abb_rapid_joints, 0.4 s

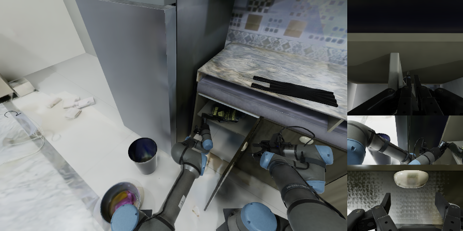R joints -117 -73 -143 -39 138 -71, 329 -369 651, 49 59 -65, 77 -64 -1, 72. L joints -120 -186 -37 43 119 -91, 818 -194 415, 100 0 1, -1 0 100, 7. Camera -128 63 1410, 70 1 -72, -1 -100 -2
T_ROB_R: MoveAbsJ [-116.8,-73.0,-142.9,-39.3,138.3,-71.0], vmax, fine, tool0;
T_ROB_R: g_MoveTo 71.7;
T_ROB_L: MoveAbsJ [-119.6,-186.0,-36.7,43.1,119.4,-90.6], vmax, fine, tool0;
T_ROB_L: g_MoveTo 6.9;

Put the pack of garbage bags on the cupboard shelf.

T_ROB_L: MoveAbsJ [-119.6,-187.2,-35.4,42.5,119.4,-90.6], vmax, fine, tool0;
T_ROB_L: g_MoveTo 0.2;
